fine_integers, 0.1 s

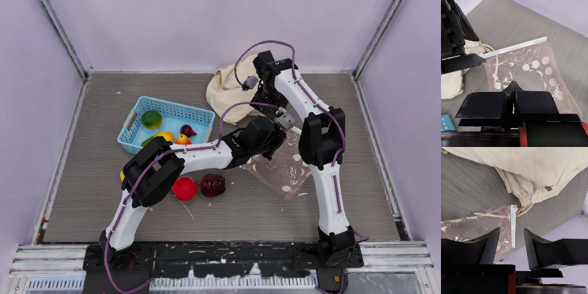R 476 -198 92, 26 -10 -96, 76 -59 27, 59. L 336 -181 102, 51 -72 -47, -82 -57 -1, 0. Camera -181 16 943, 52 -1 -86, -1 -100 0
47638,-19799,9232,26133,13028,2836,5875,33623,-18068,10150,20900,-10981,12566,0

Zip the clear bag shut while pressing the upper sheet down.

46106,-19994,15674,26000,13008,3644,5991,34171,-18593,11572,20903,-10918,12509,0
